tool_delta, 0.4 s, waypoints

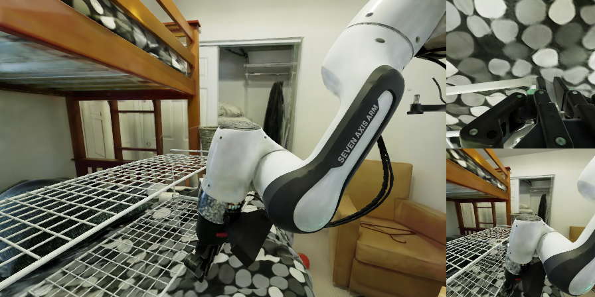R -43 349 343, -21 97 11, -49 -1 -87, 15. Camera 514, 0 18 98, 100 -1 0

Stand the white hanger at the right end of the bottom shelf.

R499495451502505498485
